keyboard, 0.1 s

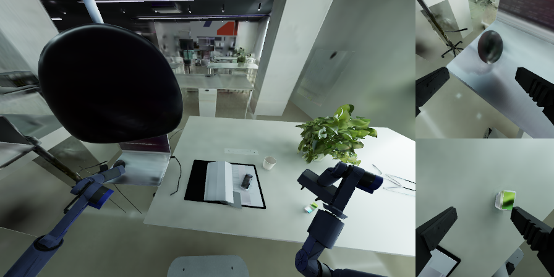R 549 628 300, 24 96 14, 52 -1 -85, 64. L -527 550 373, -40 67 63, 84 0 54, 82. Base. Camera 755, 0 63 78, 100 0 0

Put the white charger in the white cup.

R> d9 f11 s11 e2 z3
